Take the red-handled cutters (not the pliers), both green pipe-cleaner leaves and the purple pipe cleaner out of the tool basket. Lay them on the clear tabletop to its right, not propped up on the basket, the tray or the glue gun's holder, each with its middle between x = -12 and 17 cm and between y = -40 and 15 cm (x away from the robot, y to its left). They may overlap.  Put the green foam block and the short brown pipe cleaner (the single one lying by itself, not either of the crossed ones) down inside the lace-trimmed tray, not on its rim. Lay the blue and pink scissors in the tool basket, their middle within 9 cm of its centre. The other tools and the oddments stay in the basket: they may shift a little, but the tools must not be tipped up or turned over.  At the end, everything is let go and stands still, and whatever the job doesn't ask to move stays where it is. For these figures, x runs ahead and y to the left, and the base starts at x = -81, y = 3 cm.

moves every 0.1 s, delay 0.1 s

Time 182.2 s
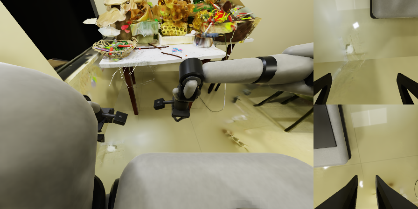C546 R525597321500600505510495599024e592522295 L446597305501600499496499400089e420500233

R499479499e500479500 L500478501e500479501
R500479499e501479500 L500478501e500478501
R500479499e501478499 L500478501e500478501
R500479500e501478499 L500478501e500478501
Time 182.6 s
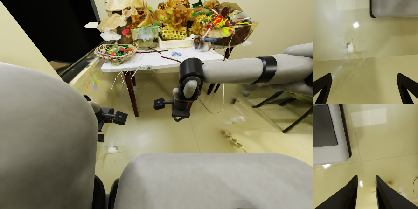C546 R525596322500600505509495599024e592520296 L446596305501600499497499400089e420499233

R500479499e501479499 L499478501e500479500
R500479499e501479499 L499478501e500479500
R500480499e501479500 L500479501e499478502
R500479498e501478500 L501478502e499475503
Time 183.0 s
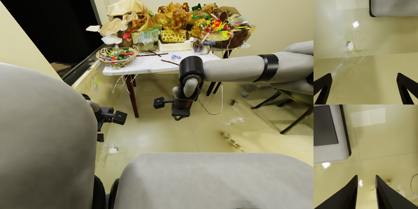C546 R524596321500600506509494599024e591521295 L445597303500600499497499400089e420500231

R499479498e501478500 L500477502e499476502
R499480499e501479500 L500477502e500478501
R500480499e501480500 L500477503e500478501
R500480499e501480500 L500478502e500478501
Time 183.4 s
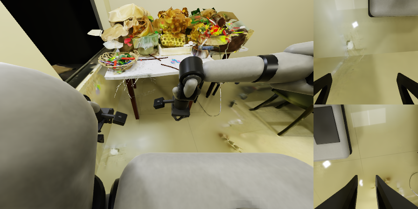C546 R523596321500600505510495599024e590520295 L444596304500600498497498400089e418499232

R500481498e501480500 L500478502e500478501
R501481498e501479499 L500478502e500479501
R501480499e501479499 L500478502e500479501
R500479499e501479500 L500478503e500479501
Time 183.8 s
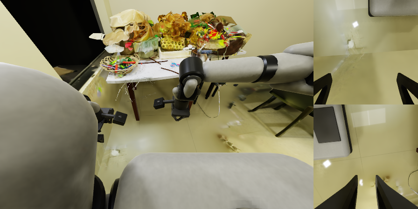C545 R524597322500600505510495599024e591521296 L445597305500600498497498400089e419500233

R499479499e501479500 L500478503e500479501
R500480499e500479500 L500478502e500479501
R500480499e501479500 L500478502e500479501
R500480499e501479500 L501478502e500478501
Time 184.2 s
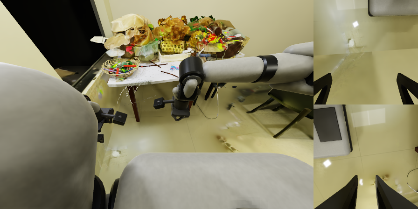C546 R525597326500600505508495599024e593522301 L446598308500600499498499400089e421501236

R500480499e501479500 L501478502e500479501
R500480499e501479499 L500478502e500479501
R501480499e501479499 L500478503e500479501
R501480499e501479499 L500478502e500479501
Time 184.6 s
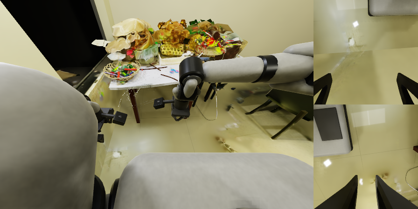C546 R524596321500600505510495599024e591520295 L444596304500600499497499400089e419499232

R500479499e501479500 L500478502e500478501
R499479499e500479500 L500478502e500478501
R500480499e501479500 L501478502e500478501
R500480499e501479500 L500478502e500479501
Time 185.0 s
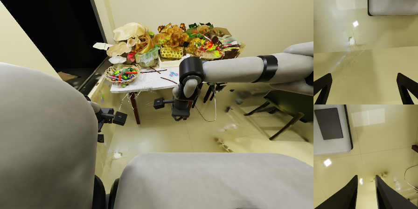C546 R524597320500600505509495599024e591522294 L445598302500600498498498400089e419501230

R500480499e501479500 L500478502e500479500
R500480499e501480500 L500478503e500479501
R500480499e501480500 L501478503e500479501
R501480498e501479499 L501478502e500479501
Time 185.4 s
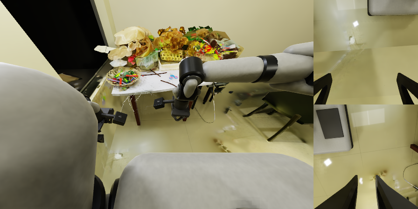C547 R525597322500600505509495599024e592522296 L446598304500600498498498400089e421501232

R500480498e501479499 L500478502e500478501
R500480498e501479500 L500478502e500478501
R500480498e501479500 L500478502e500479501
R501480499e501479499 L500478502e500479501
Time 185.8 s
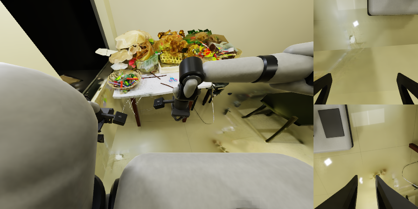C546 R520597323500600505509495599024e587521297 L441598305500600498498498400089e416500233

R501480499e501479500 L500478503e500479501
R500480498e501480500 L500478503e500479501
R500480498e501479500 L501478502e500479501
R500480498e500479500 L501478502e500479501
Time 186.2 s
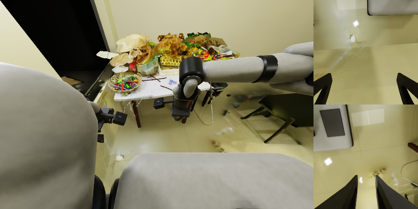C546 R525592320500600506509494599024e592517294 L446593303500600498497498400089e420496231

R500480498e501479500 L500477503e500478501
R500480499e501479500 L500478502e500479501
R500480499e501479500 L500478502e500479501
R500486498e501485500 L500484503e500485501
